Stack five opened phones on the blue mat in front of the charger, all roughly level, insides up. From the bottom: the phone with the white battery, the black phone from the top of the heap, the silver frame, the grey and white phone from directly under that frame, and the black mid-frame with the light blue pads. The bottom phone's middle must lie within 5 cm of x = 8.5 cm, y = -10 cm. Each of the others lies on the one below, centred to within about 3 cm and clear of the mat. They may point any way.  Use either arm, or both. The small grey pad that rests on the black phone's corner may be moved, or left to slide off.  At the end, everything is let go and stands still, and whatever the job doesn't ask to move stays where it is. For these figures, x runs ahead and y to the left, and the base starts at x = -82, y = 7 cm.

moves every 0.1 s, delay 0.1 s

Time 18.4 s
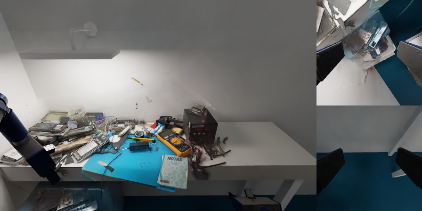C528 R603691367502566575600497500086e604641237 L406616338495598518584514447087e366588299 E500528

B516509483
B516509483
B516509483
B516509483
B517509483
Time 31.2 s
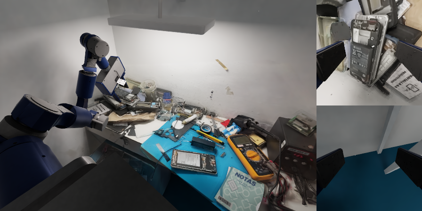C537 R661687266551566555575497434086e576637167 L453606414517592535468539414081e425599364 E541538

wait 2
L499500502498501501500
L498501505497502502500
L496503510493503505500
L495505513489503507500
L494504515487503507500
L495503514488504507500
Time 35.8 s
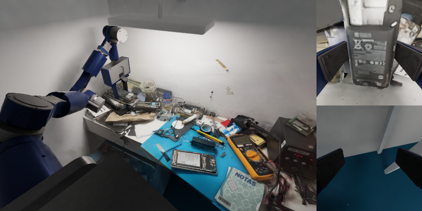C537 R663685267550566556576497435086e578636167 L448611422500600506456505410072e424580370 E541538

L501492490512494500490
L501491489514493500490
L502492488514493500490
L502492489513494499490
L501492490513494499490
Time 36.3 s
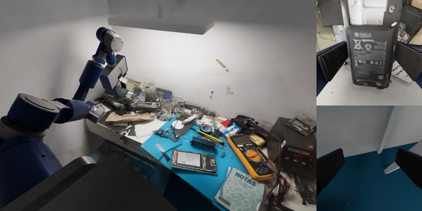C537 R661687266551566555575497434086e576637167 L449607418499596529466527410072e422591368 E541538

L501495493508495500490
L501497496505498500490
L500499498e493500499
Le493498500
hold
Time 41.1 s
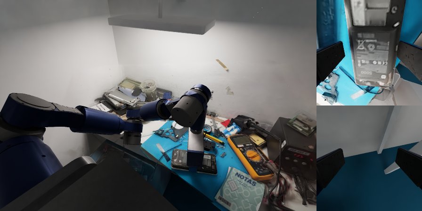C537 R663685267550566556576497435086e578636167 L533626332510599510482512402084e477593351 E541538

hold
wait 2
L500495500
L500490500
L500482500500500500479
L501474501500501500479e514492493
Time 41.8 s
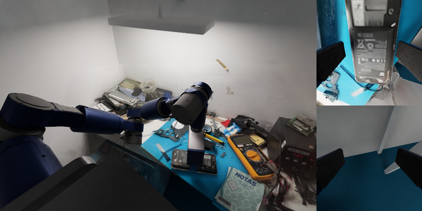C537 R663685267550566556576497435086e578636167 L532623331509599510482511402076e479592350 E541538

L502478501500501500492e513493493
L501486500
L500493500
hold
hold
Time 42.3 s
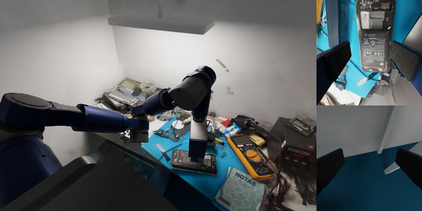C537 R663685267550566556576497435086e578636167 L533615332510599510481511403063e483589349 E541538

hold
L499501504e497501502
L493503515501501501500e491501507
L485505530501502503500e483501514
L478506544502502505500e475500519
L470507554503502506500e468499523
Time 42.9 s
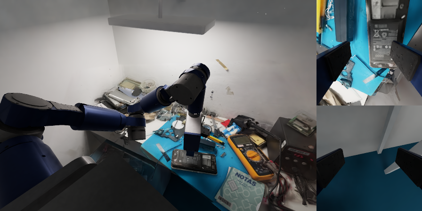C537 R663685267550566556576497435086e578636167 L529616341507599511478512403063e477589353 E541538

L461505560503502507500e462498525
L453502565503502507500e457496525
L446499567503503507500e452494524
L440496565503503508500e450490522
L437492560503502508500e451488519
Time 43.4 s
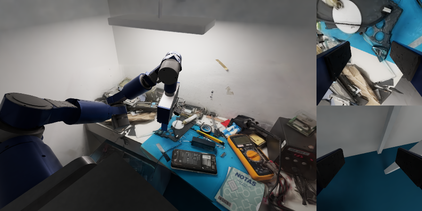C537 R663685267550566556576497435086e578636167 L505617374495599516470514406063e456586365 E541538

L439487553503502507500e454487514
L440485547503502507500e456486511
L445485538502503506500e461486508
L453485530502502504500e467488505
L465488521502501503500e476490503
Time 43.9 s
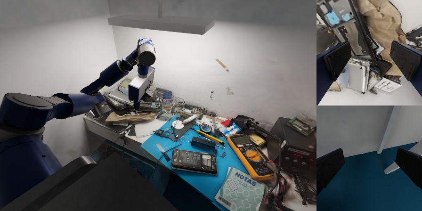C537 R661687266551566555575497434086e576637167 L474612400484596521461514409063e433581373 E541538

L481493511e487494501
L492497504e495498500
hold
hold
hold
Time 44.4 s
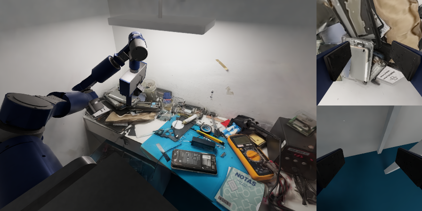C537 R661687266551566555575497434086e576637167 L466609405482596523461514409063e427579374 E541538

hold
L499502502498501500460
L498503503496501500460
L496506507492501499478
L494508511488502499491
L493509513486502499500
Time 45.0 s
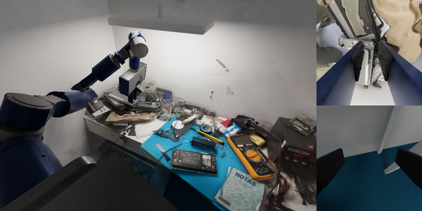C537 R661687266551566555575497434086e576637167 L465612406483598513458505409021e426578374 E541538

L493510513485503498500
L494509511488502499500
L496507508492501499500
L497507504496500499500
L498508501
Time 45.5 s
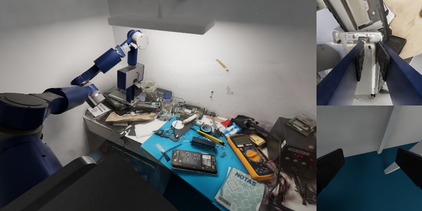C537 R661687266551566555575497434086e576637167 L461616412485599493455487411019e427573375 E541538

L499506500
L500504499
L500502500500500500481
L500501500500500500481
hold
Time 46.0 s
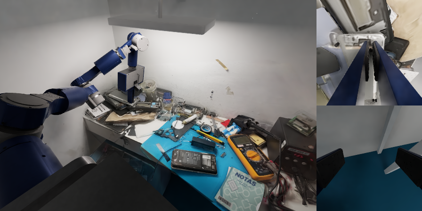C537 R661687266551566555575497434086e576637167 L462618412485599492455487412005e427574375 E541538

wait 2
L498498496
L497496492
L496497489
L495497487
L497496490502499501496
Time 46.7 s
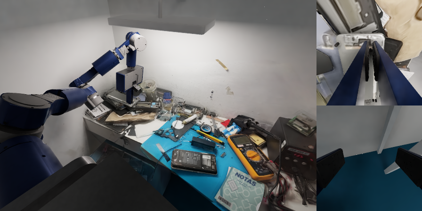C537 R661687266551566555575497434086e576637167 L460617408486599492455487412005e425575375 E541538

L500496494505498501496
L505494496509496500496
L509491496513494501496
L510490496515494501496
L510490497515493501496
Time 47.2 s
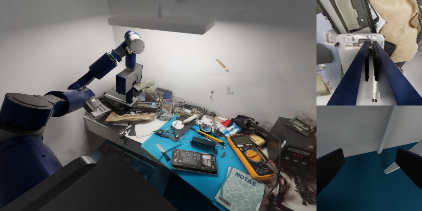C537 R661687266551566555575497434086e576637167 L462613405484598507463501407005e424578374 E541538

L510490497515493501496
L510490497514494501496
L507493497510496501496e502497502
L504496498506498500496e498494502
L501498500
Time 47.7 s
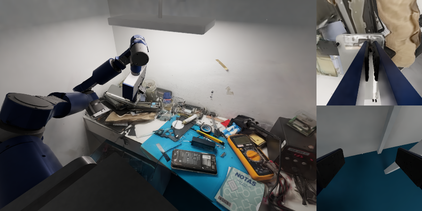C537 R661687266551566555575497434086e576637167 L467609403481594528471522407005e427580374 E541538

hold
hold
hold
L508502497499500499496e505500500
L530508489497501496496e517500501
L558514475494502493496e532500500
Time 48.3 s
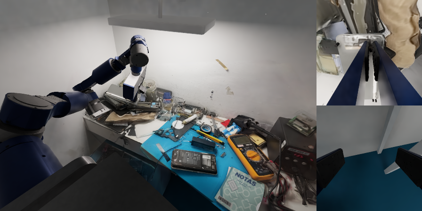C537 R661687266551566555575497434086e576637167 L470609402482594529473523407005e430579374 E541538

L580518459491502491496e546497499
L593517443489503491496e556494495
L598512427488503492496e564488491
L593507415489501493496e565482485
L583503408490500495496e564478479
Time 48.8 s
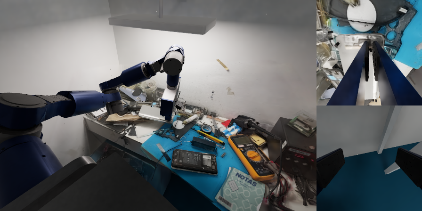C537 R663685267550566556576497435086e578636167 L515616372497599511475509404005e456573369 E541538

L568500408492499498496e560475475
L553498415495498499496e553473472
L538498428497498500496e543476473
L524499446499498501496e531481478
L514499468e518488486
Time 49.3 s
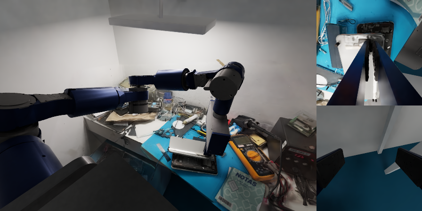C537 R663685267550566556576497435086e578636167 L545616329500600500479500402005e483562358 E541538

L505500489e506496495
hold
hold
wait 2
L500506499499499499496
L499513498499498499496
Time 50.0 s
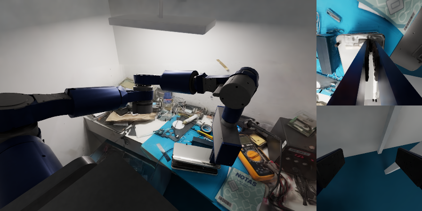C537 R663685267550566556576497435086e578636167 L547617324500600499480499402005e488560354 E541538

L499514499e501526496
L499512500e503529493
L499509498
L500505499
L501502500500500500521e503512494
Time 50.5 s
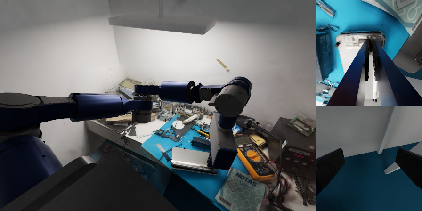C537 R663685267550566556576497435086e578636167 L547622324500600499482499402005e487569353 E541538

L500501500500500500521e503511495
L500501499500500500508
L500501500
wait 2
L500496500
L500493500
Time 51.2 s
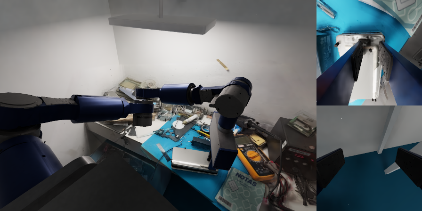C537 R663685267550566556576497435086e578636167 L547623324500600499482499402024e488571352 E541538

L501487499e507507490
L501482499e510509487
L502486498500501499540
L502491499501501499540
L501496500500501500522e505506492
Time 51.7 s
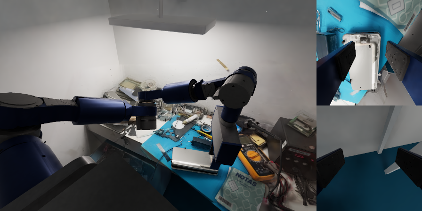C537 R663685267550566556576497435086e578636167 L547616323500600499481499402056e490572349 E541538

L500499500500500500505e504508493
hold
hold
hold
hold
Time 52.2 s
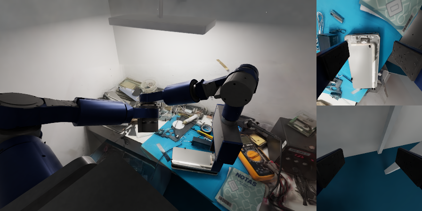C537 R663685267550566556576497435086e578636167 L548615323501600500481500402069e491574348 E541538

L500500502e499500501
L499500506499501500500e497502503
L497500511498503499500e493505505
L495500518498503498500e490508508
L492501524497503498500e486510510
L490501529497504498500e483511512
L487501535497505497500e480512514
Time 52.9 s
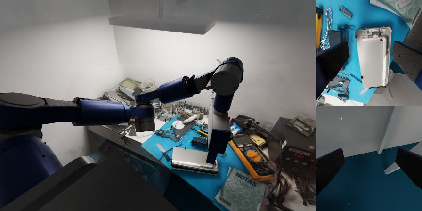C537 R663685267550566556576497435086e578636167 L545614332503600495475496403069e486577351 E541538

L483502539497505496500e476514514
L479503544498505496500e474515514
L475502548499504495500e471514514
L470502551501504495500e468514514
L465502552502505496500e467514513
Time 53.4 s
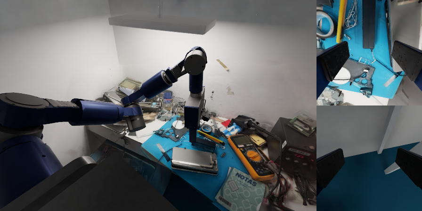C537 R663685267550566556576497435086e578636167 L535615355511599491464496407069e473584358 E541538

L459502552503505496500e465513511
L454501552504504496500e463513510
L449500552505504496500e462511509
L447499549506504497500e463509507
L443497546508504499500e464507506
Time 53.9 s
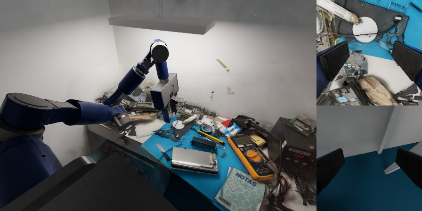C537 R663685267550566556576497435086e578636167 L511615383519598497454506411069e454590364 E541538

L441495542509504500500e464505504
L441493538509503500500e465504503
L441492533509503501500e467502502
L443490528509503502500e469501501
L447489523508503502500e473499500
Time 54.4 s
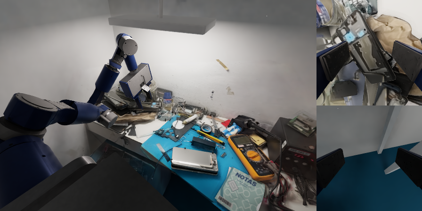C537 R663685267550566556576497435086e578636167 L480611403519597512447520418069e436593365 E541538

L451489519508502503500e475499500
L457489515507502503500e479498499
L463490511506502503500e482498499
L470492508505501503500e486498499
L479494506504501502500e490499499
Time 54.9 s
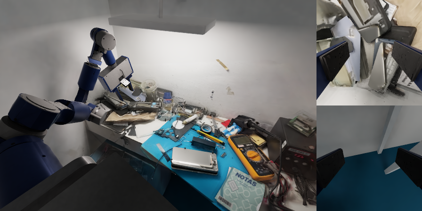C537 R663685267550566556576497435086e578636167 L456606412515596524442528423069e424592365 E541538

L489496503e494499500
L496499501e498499500
hold
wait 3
L497501501498501502500
L495503502497502504500
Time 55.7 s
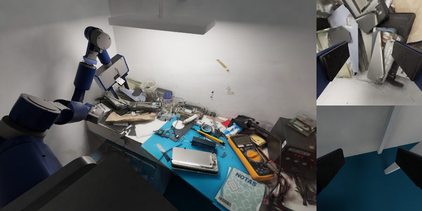C537 R663685267550566556576497435086e578636167 L452605413514596526441529425069e421591365 E541538

L490507504493504506500
L486510506489506509500
L484511508488506511500
L483511509488506511500
L484511508489506510500
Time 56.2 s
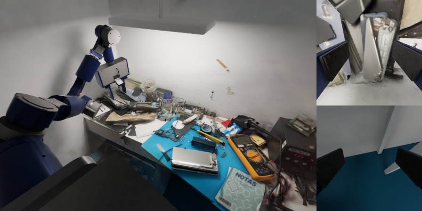C537 R663685267550566556576497435086e578636167 L445610416500600508431506428069e419583369 E541538

L484510507489505510500
L489509505492504507500
L493509503495502504500
L496509501
L498510499
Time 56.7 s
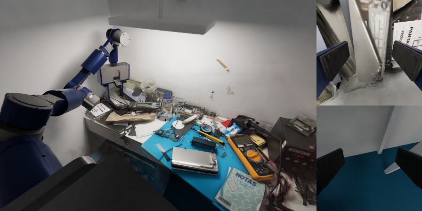C537 R663685267550566556576497435086e578636167 L439615418487599493426486434069e420575372 E541538

L499507499
L499505500
L500502500500500500460
L500501500500500500460
L500500500500500500460
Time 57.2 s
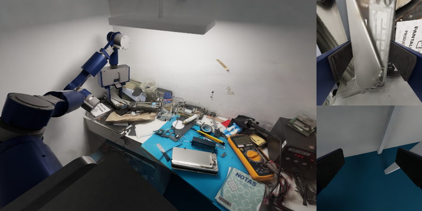C537 R663685267550566556576497435086e578636167 L439618418487599493426485434057e420577371 E541538

L500500500500500500460
L500500500500500500460
L500496500
L500492499501500500490
L502492498504498499490
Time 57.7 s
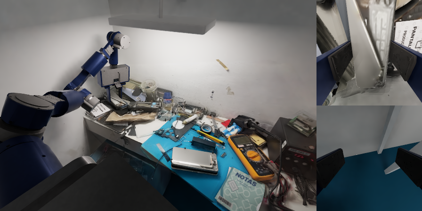C537 R663685267550566556576497435086e578636167 L438617418487599493426485434057e419577371 E541538

L504493497506496498490
L506492495509493497490
L508491495512492497490
L509491494513492497490
L509490494512491496490e495513494
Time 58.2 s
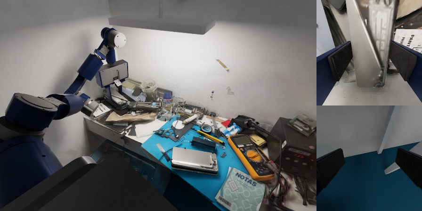C537 R663685267550566556576497435086e578636167 L441611416491599509434501425057e418582369 E541538

L508491495511492497490e495510495
L507491495511493497490
L505494496508495498490
L503497497505497499490
L501499499
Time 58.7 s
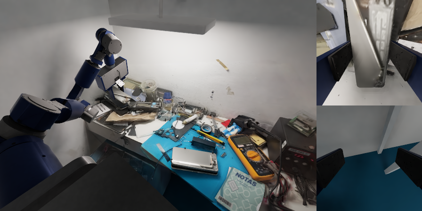C537 R663685267550566556576497435086e578636167 L445607414494596526444518419057e417588366 E541538

hold
hold
hold
L502500500e501500500
L509501499499500499490e503500501
L519503497499500497490e507500501
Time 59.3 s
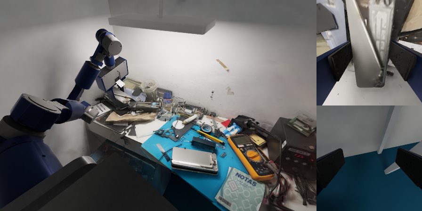C537 R663685267550566556576497435086e578636167 L446607414494596527445519419057e418588366 E541538

L528504495499499496490e510501502
L536506493498499495490e513500502
L543506490498499494490e516500503
L549506485498499494490e519499503
L555506481497499494490e522497503
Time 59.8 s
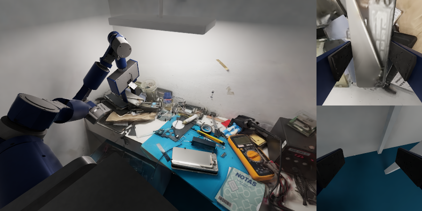C537 R663685267550566556576497435086e578636167 L464610410502597524450521416057e425588368 E541538

L558505476496498494490e525496504
L559504471495498494490e526495503
L560503466495498494490e527494502
L561502460494497494490e529493501
L557502455494497495490e530492500
